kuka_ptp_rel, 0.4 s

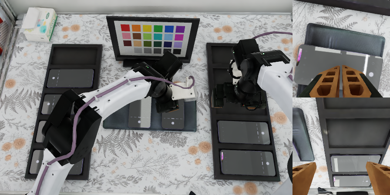R joints 9 103 78 -64 -1 10, 328 -252 97, 2 1 -100, -2 -100 -1, 91. L joints -42 132 103 -43 16 38, 354 -71 33, 4 -41 -91, -99 -15 2, 3. Camera -6 -3 863, 42 3 -91, 2 -100 -2

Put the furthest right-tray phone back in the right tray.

R: GRIP(91.8)
L: PTP_REL {A1 4.18, A2 -8.07, A3 -8.82, A4 -0.20, A5 1.40, A6 4.37}
L: GRIP(44.2)
